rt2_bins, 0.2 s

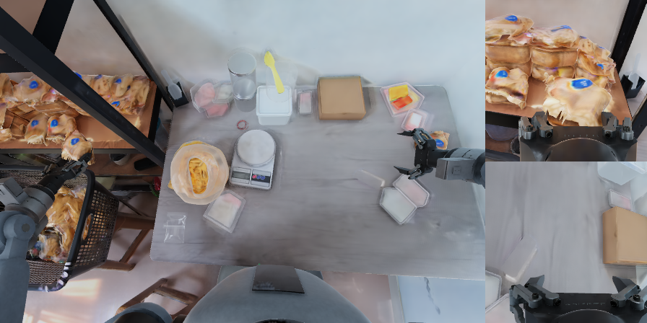R 447 -378 136, 49 28 -82, 86 2 52, 99. L 412 607 204, 84 3 -54, 10 -99 10, 75. Camera 155 11 873, 33 11 -94, 4 -99 -10

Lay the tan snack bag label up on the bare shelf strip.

0 139 92 116 113 153 113 10 156 149 114 142 135 139 172
